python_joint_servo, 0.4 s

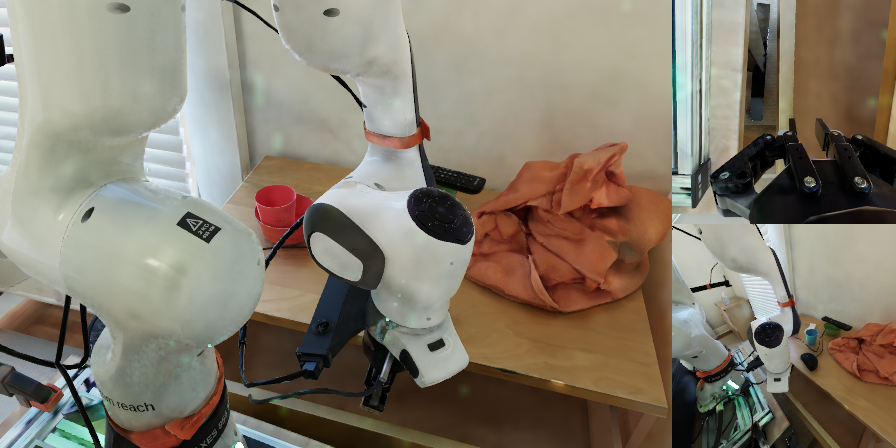R joints -7 11 -23 -167 73 164 -19, 195 -162 -7, 4 18 -98, 99 10 6, 29. Camera -248 -289 630, 74 31 -60, 38 -93 0
arm.servo_j([-0.127, 0.198, -0.405, -2.914, 1.266, 2.860, -0.332])
arm.gripper.move(0.029)

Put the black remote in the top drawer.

arm.servo_j([-0.086, 0.004, -0.469, -2.911, 0.886, 2.771, 0.050])
arm.gripper.move(0.028)
